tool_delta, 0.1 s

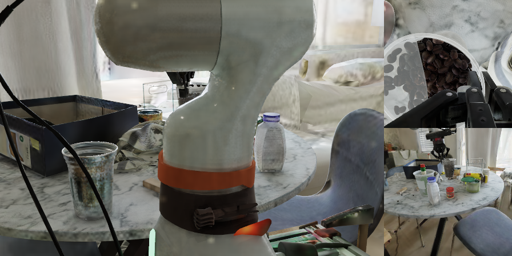R -21 195 1156, 6 99 11, -48 13 -87, 4. Camera 353, 0 25 97, 100 0 0

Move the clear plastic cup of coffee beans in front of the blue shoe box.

R498506465500500500496
